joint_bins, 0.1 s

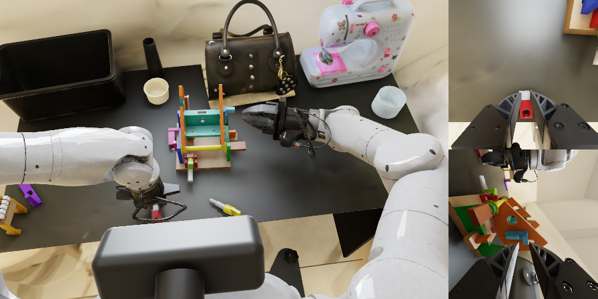R joints -21 -54 -35 -42 -37 -48 -69, 532 -128 139, 26 96 -3, 10 1 100, 20. L joints -2 -54 36 -105 -163 14 55, 339 128 17, -1 0 -100, 6 -100 -1, 23. Camera 0 -27 856, 51 -4 -86, -7 -100 0

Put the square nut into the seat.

128 128 128 128 128 128 128 56 125 130 127 125 125 129 131 0
